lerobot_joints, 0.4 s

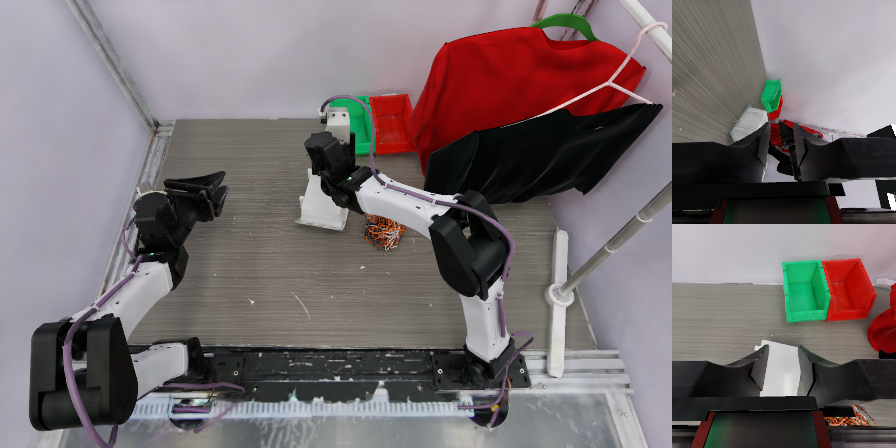R joints 42 117 89 0 37 19, 477 5 152, 92 3 -39, 2 -100 -2, 46. L joints 4 69 27 29 13 -87, 376 256 189, 96 -16 -23, 22 -4 97, 36. Camera -113 -7 854, 49 1 -87, -1 -100 -1
{"right_j1.pos": 42.0, "right_j2.pos": 117.5, "right_j3.pos": 88.9, "right_j4.pos": 0.1, "right_j5.pos": 37.2, "right_j6.pos": 18.9, "right_grip.pos": 52, "left_j1.pos": 4.1, "left_j2.pos": 69.1, "left_j3.pos": 26.6, "left_j4.pos": 28.9, "left_j5.pos": 12.7, "left_j6.pos": -86.5, "left_grip.pos": 41}

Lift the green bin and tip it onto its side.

{"right_j1.pos": 35.8, "right_j2.pos": 125.6, "right_j3.pos": 97.0, "right_j4.pos": 1.6, "right_j5.pos": 27.8, "right_j6.pos": 12.6, "right_grip.pos": 52, "left_j1.pos": 4.1, "left_j2.pos": 69.1, "left_j3.pos": 26.6, "left_j4.pos": 28.9, "left_j5.pos": 12.7, "left_j6.pos": -86.5, "left_grip.pos": 42}
